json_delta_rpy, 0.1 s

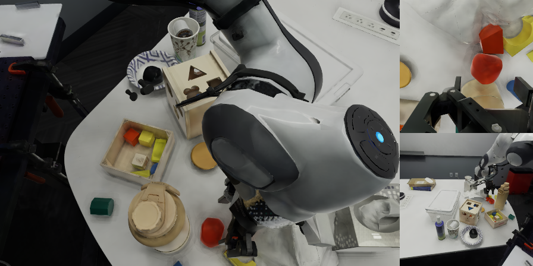R 580 -252 88, -31 -4 -95, -8 -99 7, 74. Camera 530 -327 612, 2 46 -89, 100 -6 0

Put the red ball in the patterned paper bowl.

{"arm": {"rotation": {"roll": -0.1, "pitch": -0.2, "yaw": 0.0}, "grip": 0.84}}
